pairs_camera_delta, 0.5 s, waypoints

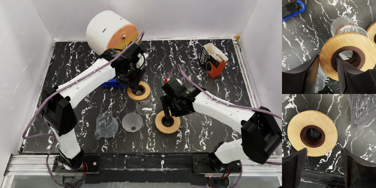R 157 89 949, -6 15 99, 97 -24 10, 65. L -38 -34 929, 23 17 96, 88 39 -28, 31. Camera 952, -4 -52 -85

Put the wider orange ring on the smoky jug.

R: position x=+6 y=+0 z=+17 rotation rx=+3.5 ry=-1.8 rz=-0.6 grip=-4 | L: position x=+16 y=-8 z=-4 rotation rx=+2.6 ry=+0.0 rz=-2.2 grip=-31
